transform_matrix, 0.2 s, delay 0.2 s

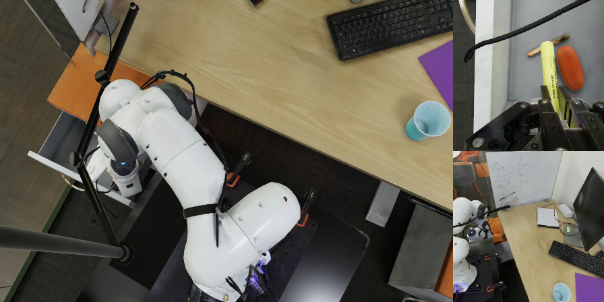R 456 -22 451, 23 3 -97, 12 -99 -1, 16. Camera -2 66 2156, 11 -19 -98, -87 -49 0
matrix: 0.967 0.116 0.228 0.456 0.111 -0.993 0.035 -0.022 0.230 -0.008 -0.973 0.451; gripper: 0.016

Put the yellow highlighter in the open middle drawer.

matrix: 0.925 0.097 0.369 0.498 0.189 -0.956 -0.223 -0.059 0.331 0.275 -0.902 0.389; gripper: 0.000
